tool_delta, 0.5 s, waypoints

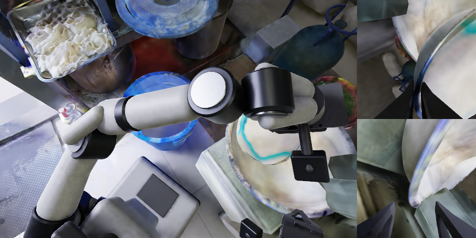R 278 475 -95, 53 73 44, 2 -52 85, 48. L 250 333 113, 62 78 8, -78 62 8, 8. Camera 1324, 0 95 32, 100 0 0

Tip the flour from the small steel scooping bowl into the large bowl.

R500500500500500500502 L497494507504501496492
